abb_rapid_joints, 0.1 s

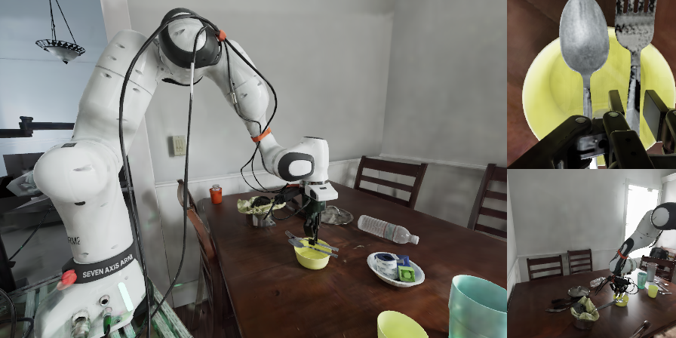R joints -17 28 -8 -121 7 150 49, 521 -247 65, -1 -1 -100, 98 20 -1, 24. Camera -48 -542 458, 69 69 -22, 70 -71 -4
MoveAbsJ [-17.0,28.1,-7.7,-121.4,6.9,149.9,49.4], vmax, fine, tool0;
g_MoveTo 23.6;

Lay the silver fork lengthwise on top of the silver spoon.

MoveAbsJ [-17.8,28.3,-6.9,-121.1,7.2,149.9,47.6], vmax, fine, tool0;
